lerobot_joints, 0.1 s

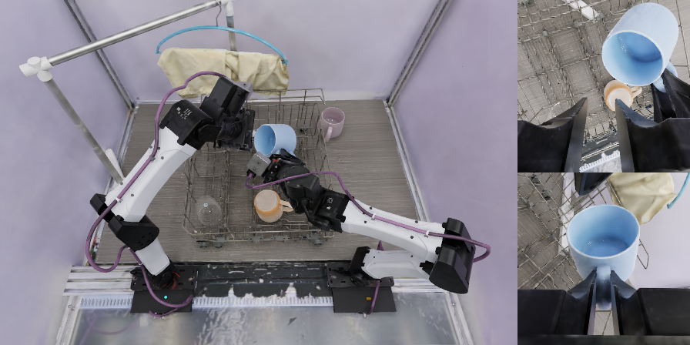R joints 59 66 48 6 36 -44, 282 -61 287, 91 38 -17, 37 -53 77, 16. L joints -45 99 122 -73 -10 -25, 294 41 334, 57 -31 -76, -32 -94 15, 36. Camera -161 -8 953, 50 1 -87, -1 -100 -2
{"right_j1.pos": 59.5, "right_j2.pos": 65.8, "right_j3.pos": 48.3, "right_j4.pos": 5.8, "right_j5.pos": 36.4, "right_j6.pos": -44.4, "right_grip.pos": 18, "left_j1.pos": -44.9, "left_j2.pos": 98.5, "left_j3.pos": 121.8, "left_j4.pos": -73.2, "left_j5.pos": -10.0, "left_j6.pos": -24.7, "left_grip.pos": 41}

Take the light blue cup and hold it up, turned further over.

{"right_j1.pos": 59.3, "right_j2.pos": 66.2, "right_j3.pos": 48.4, "right_j4.pos": 5.8, "right_j5.pos": 36.5, "right_j6.pos": -44.2, "right_grip.pos": 0, "left_j1.pos": -44.9, "left_j2.pos": 99.0, "left_j3.pos": 122.2, "left_j4.pos": -73.8, "left_j5.pos": -10.0, "left_j6.pos": -24.8, "left_grip.pos": 39}
